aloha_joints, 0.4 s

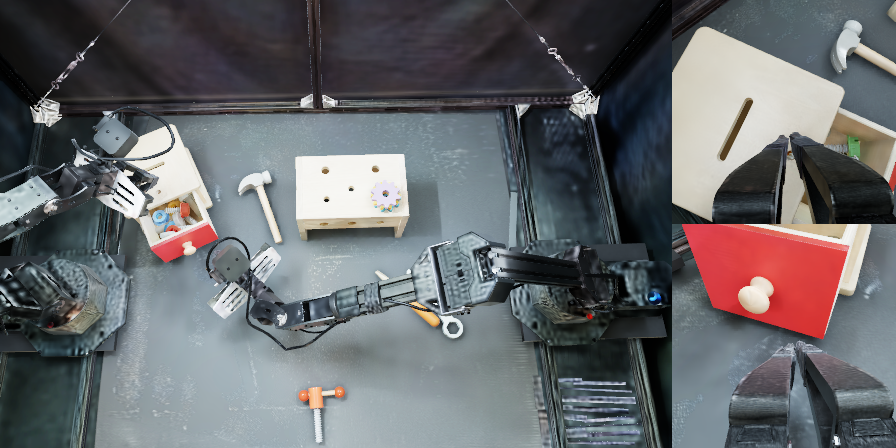R joints 6 48 -17 -89 45 113, 77 192 52, 64 67 -39, 73 -68 2, 0. L joints 46 -44 58 3 36 -9, 194 296 157, 48 -42 -77, -62 -79 5, 0. Camera -203 -20 1025, 33 -1 -94, -2 -100 1
[0.810, -0.769, 1.012, 0.057, 0.633, -0.153, 0.00, 0.099, 0.844, -0.290, -1.556, 0.787, 1.969, 0.00]

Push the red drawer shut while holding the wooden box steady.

[0.872, -0.661, 0.883, 0.131, 0.798, -0.246, 0.00, 0.100, 0.838, -0.319, -1.574, 0.801, 1.980, 0.00]
